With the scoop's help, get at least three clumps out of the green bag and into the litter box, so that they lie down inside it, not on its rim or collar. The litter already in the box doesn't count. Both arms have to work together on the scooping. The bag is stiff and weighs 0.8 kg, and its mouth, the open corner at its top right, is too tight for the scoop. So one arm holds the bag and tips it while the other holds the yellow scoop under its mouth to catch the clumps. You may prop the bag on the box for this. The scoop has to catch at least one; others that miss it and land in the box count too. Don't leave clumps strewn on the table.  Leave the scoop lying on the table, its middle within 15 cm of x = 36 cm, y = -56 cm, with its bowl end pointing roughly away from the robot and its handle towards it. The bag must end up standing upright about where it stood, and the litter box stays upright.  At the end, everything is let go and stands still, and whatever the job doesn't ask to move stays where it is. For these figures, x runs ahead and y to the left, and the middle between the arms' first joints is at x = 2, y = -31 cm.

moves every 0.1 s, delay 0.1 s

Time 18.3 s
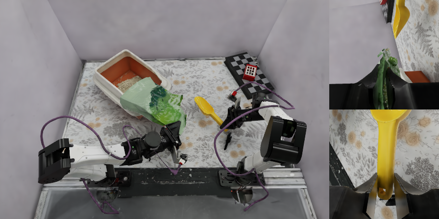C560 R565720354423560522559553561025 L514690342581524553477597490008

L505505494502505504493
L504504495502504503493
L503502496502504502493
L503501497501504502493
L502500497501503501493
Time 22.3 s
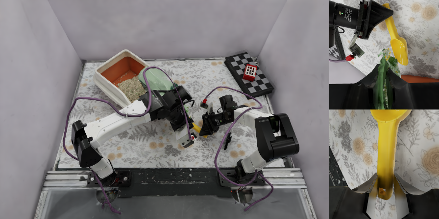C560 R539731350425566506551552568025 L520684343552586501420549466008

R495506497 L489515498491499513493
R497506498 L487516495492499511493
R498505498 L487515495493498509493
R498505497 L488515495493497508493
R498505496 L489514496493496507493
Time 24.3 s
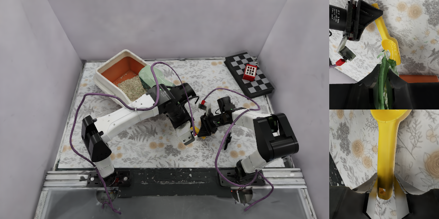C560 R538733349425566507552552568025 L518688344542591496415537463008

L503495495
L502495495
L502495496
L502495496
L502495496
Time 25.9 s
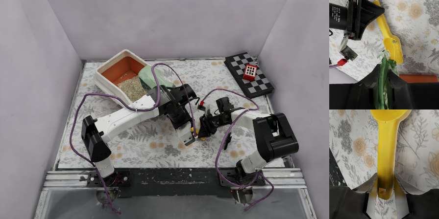C560 R537733348425566504551553568025 L518689344541591498415537463008

R498495510503500500490 L505518494508500505493
R498495510503500500490 L504520495509500506493
R498495510503500500490 L505520496509500505493
R499496509 L504520496509500505493
R499497506 L504520497509499505493
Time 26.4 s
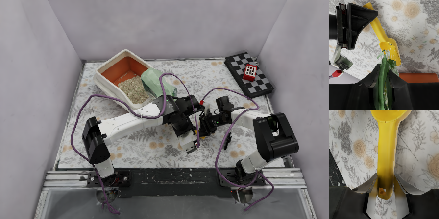C560 R537732349426566505551551569025 L519696341535594505412534467008

R500500502 L504518498508499504493
L503516499507499504493
L502513501505499503493
L502511502505499503493
L502510503504499502493
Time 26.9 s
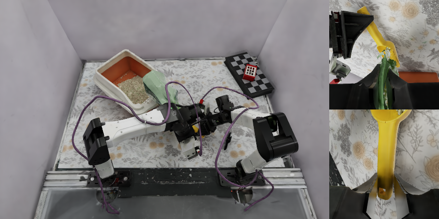C560 R537732350426567506551551569025 L519700339531594511411533469008

L501509503504500503493
L501509503503500503493
L500508503503500503493
L501508503503500503493
L500508503503500503493
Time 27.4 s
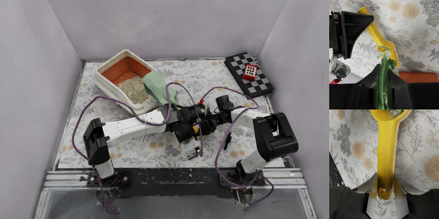C560 R537732350426567506551551569025 L520700339531594511411533469008

L500507503503500502493
L500505504
L500500505500500500493
L500496505499500499493
L499488505496500497493
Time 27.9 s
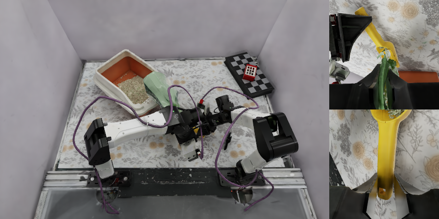C560 R537732350426567506551551569025 L520702339529595513410532470008

L499480506493500495493
L498473507490500493493
L496470508489501492493
L495475506490502494493
L493479505492503495493
L493482503494504496493
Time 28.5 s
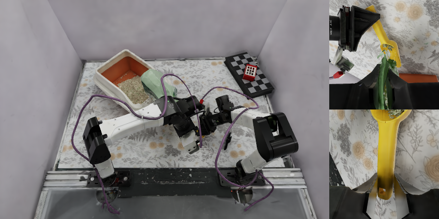C560 R537732350426567506551551569025 L520694341537593505414536464008

L494484503495504497493
L494485503495504497493
L494485503495504497493
L495485504496503497493
L495486504496503497493
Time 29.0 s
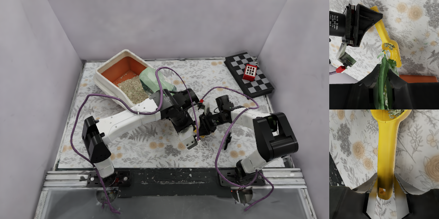C560 R537732350426567506551551569025 L519690342541591499415537462008

L496489503497503497493
L497491502498503498493
L497493502499503499493
L497493502499503499493
L498493502499503498493
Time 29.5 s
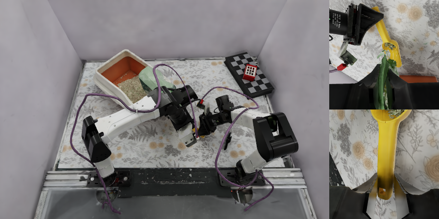C560 R537732350426567506551551569025 L519689342541591497416537462008

L498494502499503498493
L498494502
L499496501
L500497500
L501498500
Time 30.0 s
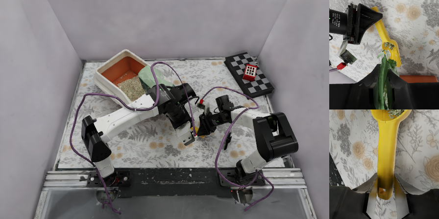C560 R537732350426567506551551570025 L517688343542591495415537462008

L502498500
L502498500
L502498500
L502498500
L502498500
L502498500
L502498500
L502498500
L501500500501499498493
L499501499501499497493
L498502499503498495493
L497503498505497492493
R502499501 L498504498507495489493
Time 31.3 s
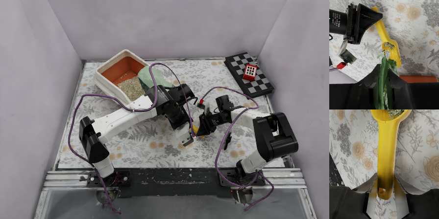C560 R537732350426567506551551570025 L516688342545589497416540464008

R505498502 L499504499509494486493
R511496504501498501490 L501504499510492485493
R517494506500497502490 L502505501511490484493
R526490509500496503490 L503505502511489484493
R531487512501494503490 L503505503512489483493
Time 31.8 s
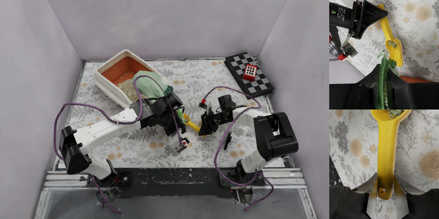C560 R540731352425566507550550571025 L514689341559581507425557466008

R535485511501492504490 L504503504512488483493
R536485508500491505490 L504502504512488482493
R535485504499490505490 L505501505512487482493
R534484501498489506490 L505500505512487481493
R532483500498489506490 L505499505512487481493
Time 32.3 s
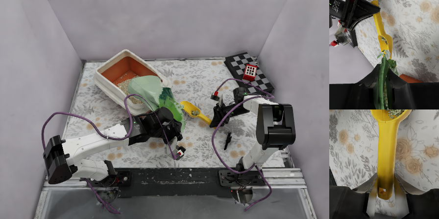C560 R557728362423563506545547576025 L514692339572565524441576473008

R531482499498489507490 L504498505513487480493
R526483496497491506490 L504496506513487480493
R521483493496492506490 L504494506513487479493
R513485490495493506490 L504491507512486478493
R508487490495495505490 L503489507513486477493
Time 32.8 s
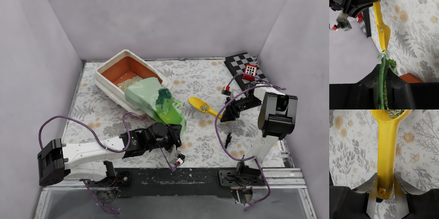C560 R568725366421561502537545581025 L514695339579549537454587482008

R503489488494497504490 L500480507514489478493
R500490488494498504490 L498473507516491479493
R499491490494499503490 L493459508518494482493
R499492492494500503490 L489446508521496485493
R499492492494501502490 L490447508519497488493
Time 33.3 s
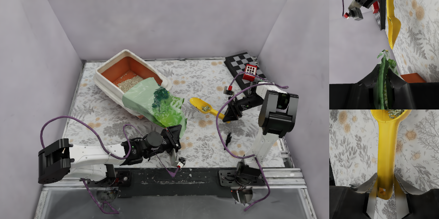C560 R569724366419559499532545583025 L514694339583531546470595491008

R499493493494501502490 L488435508519498485493
R499493493494501502490 L486429510519497483493
R499495494495501502490 L486427511520497483493
R499497495496501502490 L482418513519495479493
R498498496 L485427512519495482492
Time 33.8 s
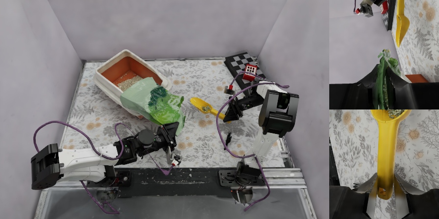C560 R570722364419558497532549581025 L511687340587524544479597489009

R498499498 L482419514518494479492
L485425514518493482492
L487429514519492483492
L482420518517491481492
L483422518517490482492
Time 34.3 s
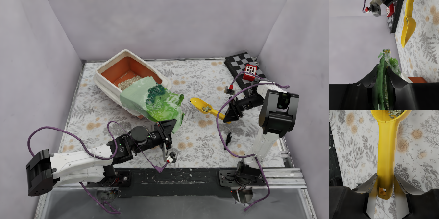C560 R569722364418557496532551580025 L509682340589519541486598487009

L483423517518490482492
L486430515520489484492
L481421517518490481492
L481421517518489481492
L482422517518489482492
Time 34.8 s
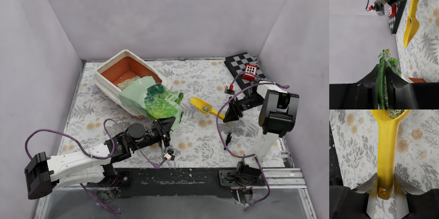C560 R569722364418557496532551580025 L508678341590516540491598483009

L484429515520489484492
L484428515520489484492
L484428515520489484492
L484428515520489484492
L484430514521489485492
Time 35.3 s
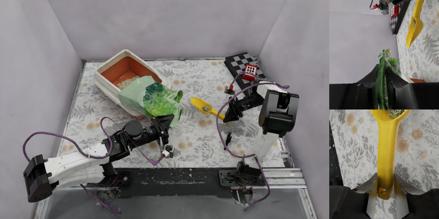C560 R569722364418557496532551580025 L507676342591514540494598480009

L479418517519489482492
L479418517519489482492
L480420516519489482492
L482427513521489484492
L484430511522490486492
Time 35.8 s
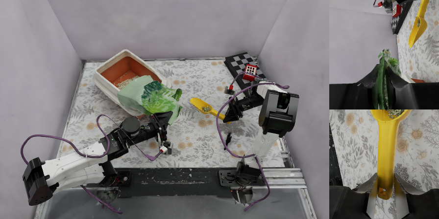C560 R569722364418557496532551580025 L505673344591512540497597477009

L485430511522489486492
L485430512522489486492
L479418515520490482492
L481423514520491483491
L481426513518493483489
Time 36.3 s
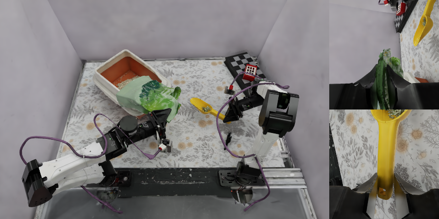C560 R569722364418557496532551580025 L502664347589506545505597478014

L484430509515497485487
L484425509512501484486
L487429505513502486486
L490430501515503486490
L492428498515506486490
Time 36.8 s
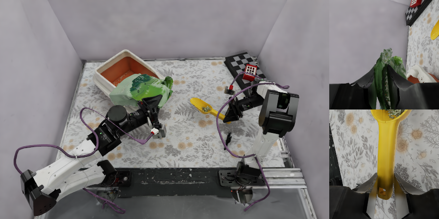C560 R569722364418557496532551580025 L495654353585502552515595473015

L491420498513509483490
L494424496515508484490
L496426497517507485490
L498425498515508486490
L497419500511511484490
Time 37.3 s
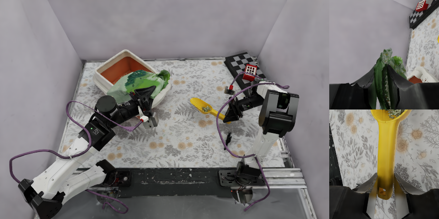C560 R569722364418557496532551580025 L491645355586498550523591465015

L498425498513510485490
L500432494517508487490
L503437487516510488490
L504435486511512486490
L507438480508514486490
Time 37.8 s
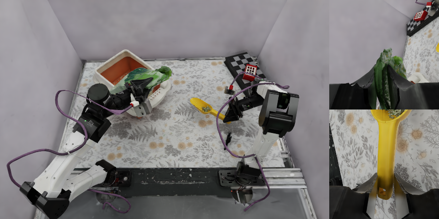C560 R569722364418557496532551580025 L489636358588496546528584453015

L508444475507514486490
L510451469506514486490
L511456467503514486490
R498498501 L510458466502514486490
R495496501 L510456463502514486490
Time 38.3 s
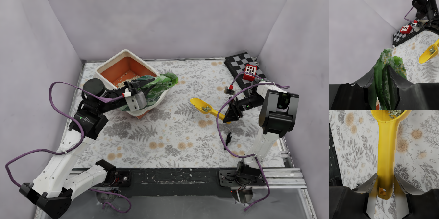C560 R569722364418557496532551580025 L491633352593497537529569434015

R487490502500502499490 L510453462502515485490
R479484504500504499490 L509453462502514484490
R469477506501505499490 L509454464502514484490
R463473509501507500490 L509457466501513484490
R470478509500507501490 L507458474504510485490
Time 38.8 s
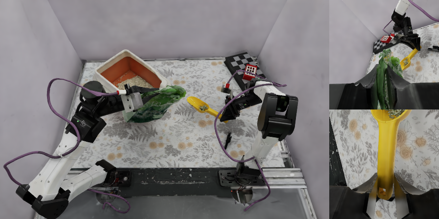C560 R563717364419559498534550580025 L494632343596497527524555420009

R469479510499508501490 L507459475504509485493
R467479511499509501490 L507461473502511485494
R469481510499508501490 L507462474504510485494
R465478511500508501490 L506468475502510485494
R464477513501509501490 L507474476502511485494
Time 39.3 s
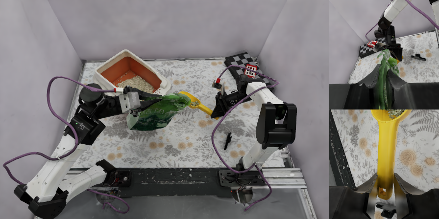C560 R550708364420560503540551576025 L496631336598495520520541411007

R467481513501509501490 L507478480502510486494
R464482513501509500490 L508494483500511486494
R463483515501510499490 L509506486498511487494
R466486516502509498490 L508508488499510487494
R465487516503510498490 L506511490500509488494
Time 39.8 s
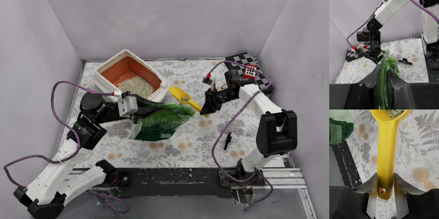C560 R535702364419559505544554572025 L497639331599493513514530406007

R464486518504511498490 L504511491501508487494
R466486519505511498490 L503508492504508487494
R462486520505511498490 L502509494504507487494
R460485522506511498490 L502509495503506488494
R462484523507511498490 L501505495504505488494
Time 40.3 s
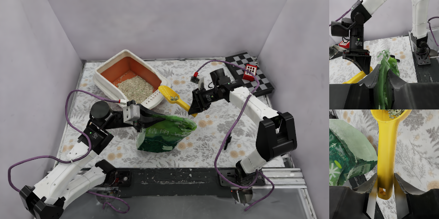C560 R522699363421561507550556566025 L498653330599491506508522403007

R458481526508511499490 L501504494504505489494
R455481528509512500490 L500502494505504489494
R458484529508512500490 L500500495505503490494
R457487528508511500490 L500502495505502491494
R460488529507512500490 L500501496505501491494
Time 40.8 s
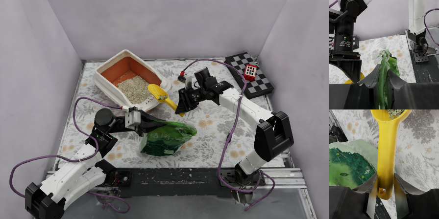C560 R509696362423563511554555564025 L498661329599489503505521402007

R462487529508511500490 L500501496504501492494
R468487527509510501490 L500498496504501492494
R472487527509509502490 L501497496503501493494
R475487526509508502490 L501497496502502493494
R475487526509508502490 L501498496501502494494
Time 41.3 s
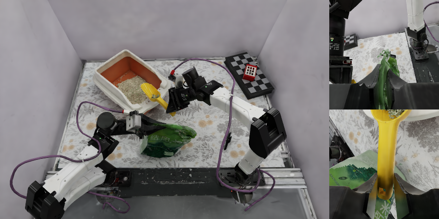C560 R499695363426565515560554560025 L498667329599488503505522403007

R476487525509507502490 L501500496500502495494
R478488524509506502490 L501502497499501496494
R481488524509506503490 L501503497498501496494
R482489524509506503490 L501506497497501497494
R481489522509505503490 L502509497496501497494
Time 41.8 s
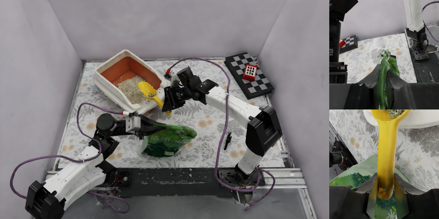C560 R495694364427566517562553558025 L498667328599487502505523403007

R480488523510505503490 L502510498496501498494
R481488523510504503490 L502510498495501498494
R484488523510504503490 L502510498495501498494
R487488523510504503490 L502510498495501498494
R487489522510504503490 L502510498495501499494
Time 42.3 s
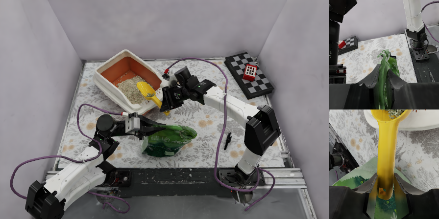C560 R493694364428567518563553557025 L498667328599486501505524403007

R487489522509504503490 L502510498495501499494
R487489522509504503490 L502509498495501499494
R488489520509503504490 L502509499495501499494
R492491514507503503490 L502508500495501500494
R495494508505502502490 L502508501495500501494
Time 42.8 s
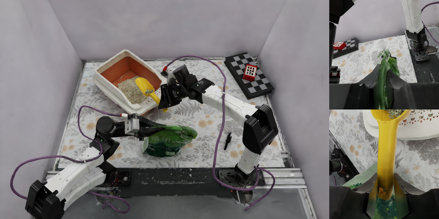C560 R491693368427565523564551558025 L498667328599484501505524403007

R497496504 L501507501495500501494
R499498502 L501507500495500502494
L501507500496501502494
L501507500496501502494
L501506499496501502494
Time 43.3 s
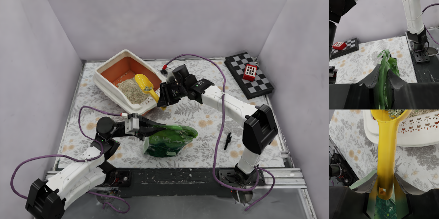C560 R490692370427563527564549559025 L498668328599483502506523403007

L501505499497501502494
L500505498497501502494
L501506499497501502494
L501505498497501502494
L501506499497501502494
L500505498497501502494
L501505499497501502494
L501505499497501502494
L501505499497501502494
L500504498
L500503498
L500503498
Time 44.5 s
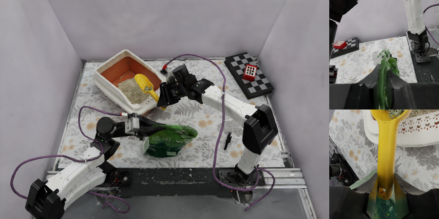C560 R490692370427563527564549559025 L498668328599483503507522403007

L500503498
L500502498
L500502498
L500502498
L500502498
L500502498
L500502498
L500502498
L500502499
L500501499
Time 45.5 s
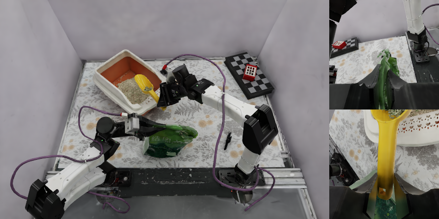C560 R490692370427563526564550559025 L498668328599484503506522403007

hold
hold
hold
hold
R498500500498500501490 L500501501499500500539
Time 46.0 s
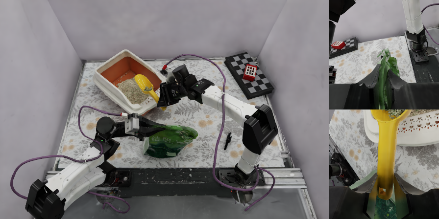C560 R490692370427563526564550559025 L498668328599484502505522403007

R496500501497501502490 L500501501499500500539
R491501503493503504490 L500499502501498499532
R486503504490505505490 L499490506508496496500
R479505507485507507490 L499486508511494494500
R474504510482509509490 L499487508511494495500
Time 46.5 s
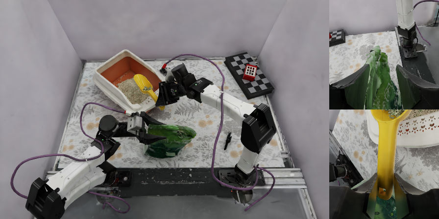C560 R487692370426563524564556553025 L498672326599489498499511401045

R471501513480511511490 L498484508510494495500
R469499514479512513490 L497483506509496496500
R469496512478513513490 L494476503507497497500
R469495511478514513490 L491468501505498497500
R471494508478515511490 L487456499504499498500
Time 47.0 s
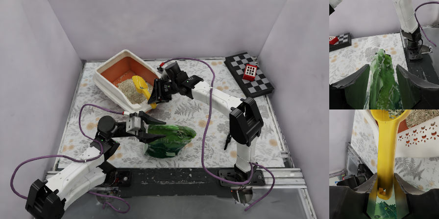C560 R477694375422560519563573526025 L497668327599486501503517402045

R473494507478515510490 L484452497503500499500
R479494503484511507490 L488467496
R479495500483511506490 L490476495497502501500
R479496498482512505490 L491481494495503502500
R483498499486509504490 L493485497495502502500
